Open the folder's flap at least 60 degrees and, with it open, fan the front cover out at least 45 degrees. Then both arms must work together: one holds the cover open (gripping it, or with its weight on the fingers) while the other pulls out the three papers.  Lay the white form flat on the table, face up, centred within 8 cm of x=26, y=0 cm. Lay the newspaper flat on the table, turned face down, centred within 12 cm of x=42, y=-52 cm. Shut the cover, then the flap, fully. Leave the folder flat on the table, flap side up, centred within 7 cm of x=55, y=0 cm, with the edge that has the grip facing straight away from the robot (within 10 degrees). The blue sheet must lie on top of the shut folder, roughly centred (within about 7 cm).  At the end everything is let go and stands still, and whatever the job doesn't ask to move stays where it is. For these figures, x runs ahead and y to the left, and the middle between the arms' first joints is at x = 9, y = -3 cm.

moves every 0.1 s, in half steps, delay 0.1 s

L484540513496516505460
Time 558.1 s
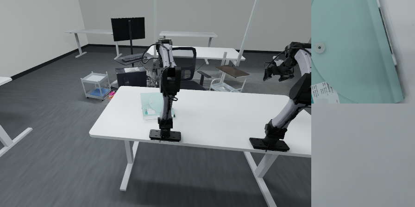C533 R692598474504587549600500492094 L520596494507588547599500485094

L468580525489532509460
L455610535487538510465
L448612545489540509485
L449610551492540509492
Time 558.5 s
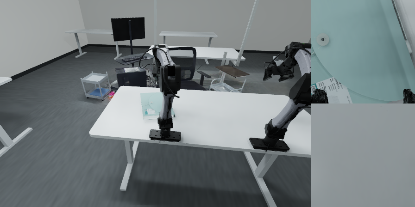C533 R692598474504587549600500492094 L512615497509594534596501472041

L449606554494540508500
L449608554494538508500
L449612551492536506500
L453610546492530504500
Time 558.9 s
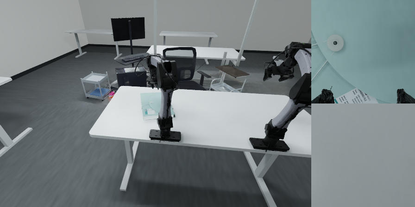C533 R692598474504587549600500492094 L504632503510596525591501459041

L457608542493524502500
L471596531497516500500
L483588520500512500500
L492554512503508500500
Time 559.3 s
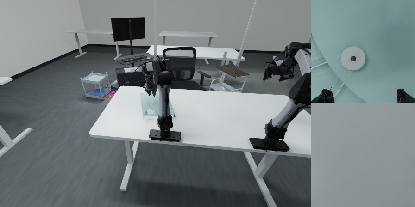C533 R692598474504587549600500492094 L499650507511598519587499451041

L495528509503504500500
L496508507
L496506502
L498506496
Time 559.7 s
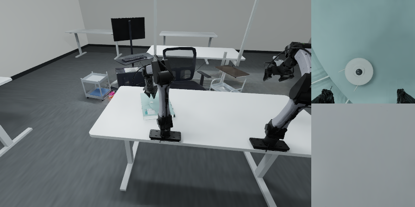C533 R692598474504587549600500492094 L499651509511597521587501450041

L500508494
L501508496
L501506496
L503504497
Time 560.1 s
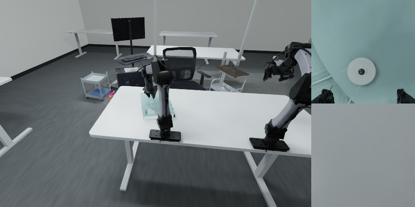C533 R692598474504587549600500492094 L498652508511597521587501450041

L503502497
L505500497
L505500497
L504500498
L503500497
L502518501
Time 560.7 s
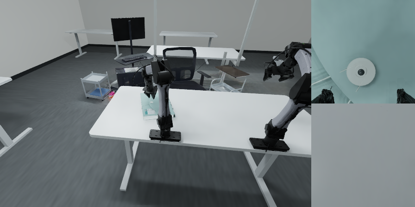C533 R692598474504587549600500492094 L498652508511597521587500450041

L500534506
L501546508
L497546516
L497534519506500502500
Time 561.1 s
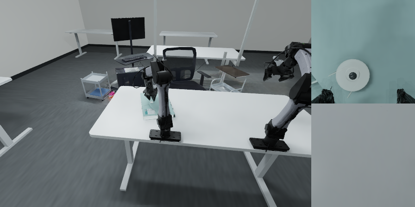C533 R692598474504587549600500492094 L499659507513598517587497450041

L496526520509500502500
L496522517507500504500
L497522516507500504500
L498516514506500502500
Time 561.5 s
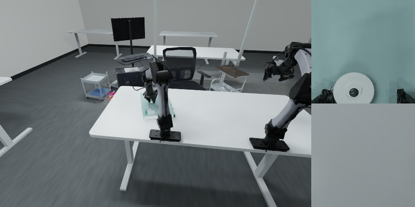C533 R692598474504587549600500492094 L499662508513597518587498450040

L497516513
L497514513
L498514512
L498514512
L498514512
L498514512
L498514512
L498514512
L498514512
L498514512
L498514512
L498514512
L498506514
L501496517
L501502517
L502506520
L499510520
L500514521
L499514520
L499514520
L499514520
L499514520
L499514520
L499514520
L499514520
L499514520
L499514520
L499514520
L499514520
L499514520
L499514520
L499496517
L497478513
L497480513
L497480513
L497488516
L497498516
L499506517
L498516514
L500516513
L500514513
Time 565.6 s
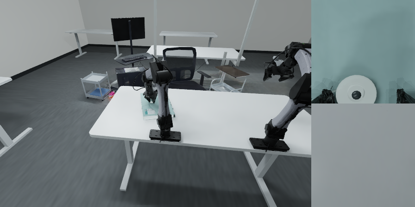C533 R692598474504587549600500492094 L499662508513597519587499450040

L501514511
L501514511
L499514510
L499514510
L498514509
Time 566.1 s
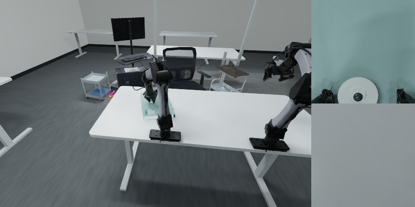C533 R692598474504587549600500492094 L499662509513597520587499450040

L499514507
L499514507
L499514507
L498514506
L499514504
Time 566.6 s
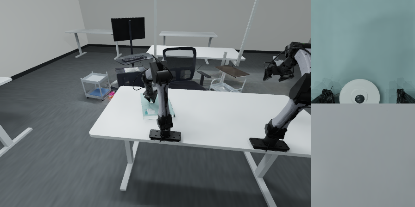C533 R692598474504587549600500492094 L499662509512597521587500450040

L499514504
L499514504
L499514504
L499514504
L499514504499500502460
L499514504499500502460
L501514498497500500477
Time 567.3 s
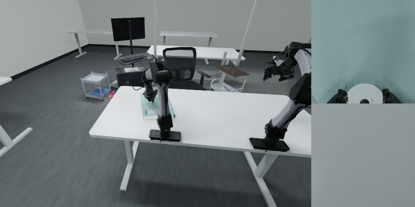C533 R692598474504587549600500492094 L498662510512597522587501450024

L503514497497500500477
L503514497497500500477
L503514497
L500514497
L492494494494494516490
L484476491488488532490
L496456502488488545490
L505436512489488556490
L520420532494490560490
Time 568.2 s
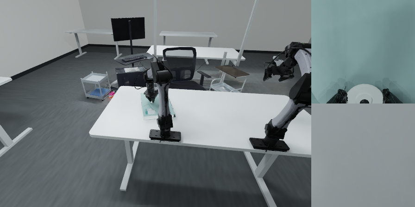C533 R692598474504587549600500492094 L501661511500599517587508451024

L526410546498490561490
L536412554499492560490
L541420556499492554490
L541432548498492548490
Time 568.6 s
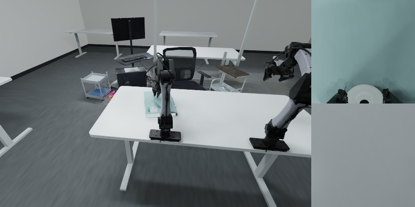C533 R692598474504587549600500492094 L510652519476596514580528447024

L536438535498492543490
L523448522497494534490
L517454514498494527490
L503462503500494521490
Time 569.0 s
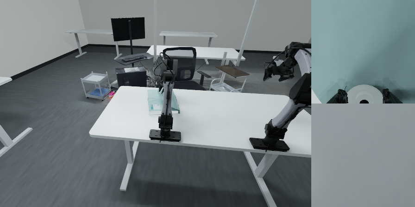C533 R692598474504587549600500492094 L518648526463592512575538446024

L497466497501496517490
L491468495502496513517
L491470495502496513517
L491470495502496513515
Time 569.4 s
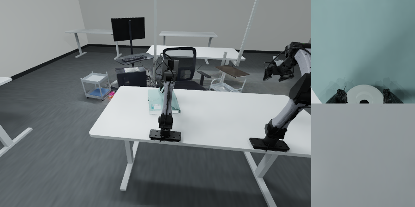C533 R692598474504587549600500492094 L518648526461591512575539446039

L493470496501498511500
L494474498502498510500
L494482498502498507500
L524480487519484474511
